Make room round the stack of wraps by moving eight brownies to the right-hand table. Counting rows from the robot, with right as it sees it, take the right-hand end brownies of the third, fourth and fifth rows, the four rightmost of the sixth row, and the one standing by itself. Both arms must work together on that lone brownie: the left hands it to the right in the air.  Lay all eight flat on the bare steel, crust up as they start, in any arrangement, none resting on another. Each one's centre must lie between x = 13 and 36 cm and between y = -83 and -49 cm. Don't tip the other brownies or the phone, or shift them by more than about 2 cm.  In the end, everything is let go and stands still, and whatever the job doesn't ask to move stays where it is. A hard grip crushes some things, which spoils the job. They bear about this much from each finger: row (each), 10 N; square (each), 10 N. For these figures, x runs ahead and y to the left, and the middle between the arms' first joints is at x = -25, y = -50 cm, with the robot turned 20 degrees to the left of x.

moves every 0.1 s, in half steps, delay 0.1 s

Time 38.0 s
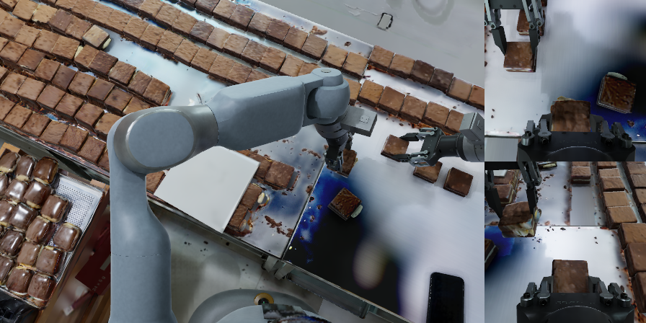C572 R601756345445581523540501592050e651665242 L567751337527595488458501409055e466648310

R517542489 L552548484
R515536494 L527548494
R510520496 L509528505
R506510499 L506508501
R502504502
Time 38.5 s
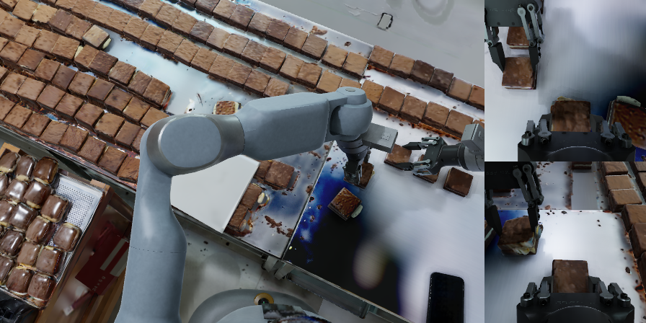C572 R604763343445581522540502592050e652667241 L577760333527596488457501410055e475657312

R502504500
R502504500
R502504500
R502504500
R502504500
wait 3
R502500500500500500519 L500498500500502500517
R502500500500500500519 L500498500500502500517
R492474503500500500514 L488468504500500500513
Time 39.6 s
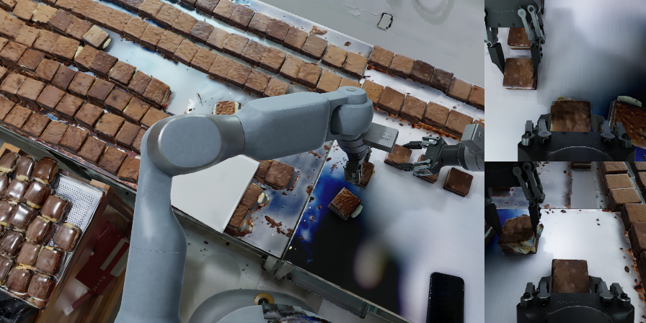C572 R605764343446581523540501592059e651667242 L577760333527596488457501410063e474657312

R485448508 L479438509
R456432527 L442434531500494498508
R434436541502500498500 L408452545499488496507
R407456551 L383478553495486497505
R396472557501498496500 L383490551495488497500
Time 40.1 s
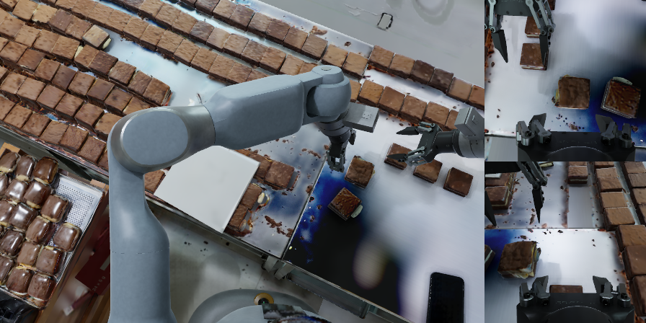C572 R596753349447582523541501591068e649663246 L563748341529595489462501407077e461651311

R396488557501500494500 L379500554496486499500
R394486557501500496500 L377498556498484498500
R397492555499500496500 L379500556497484496500
R400494558501500494500 L379504556497486496500
R400498560501500494500 L377508556497486496500e434502478
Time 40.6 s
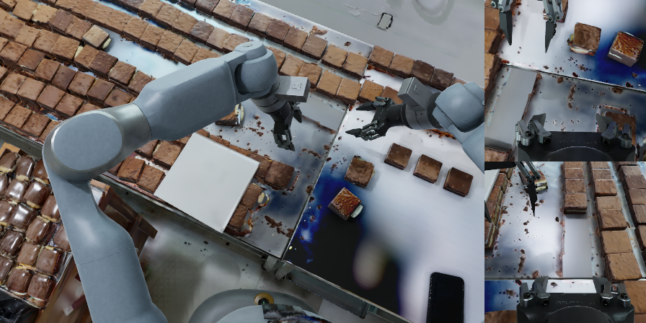C572 R571750364452585524542498591068e639660264 L532748355534594490475499403077e438651307

R400498558501500496500 L378508560497484496500
R402502560501502496500 L376508562497484496500
R403502562499502496500 L376510562498484498500
R406502559499502496500e410488571 L378514560498482498500
R412502559501504496500e407484563 L382514559497484496500
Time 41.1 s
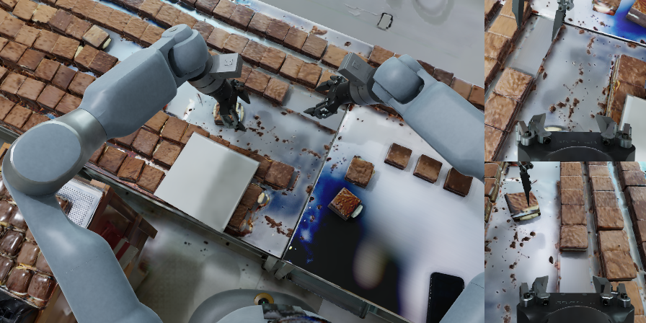C572 R545752379457587524542496591068e622660283 L501750369538592493488497401077e424653301

R438500546501502494500 L404512548497488496500
R455500534 L427510538498490498500
R481500519 L464504518
R493498505e488494504 L485502506e491510497
R498494500
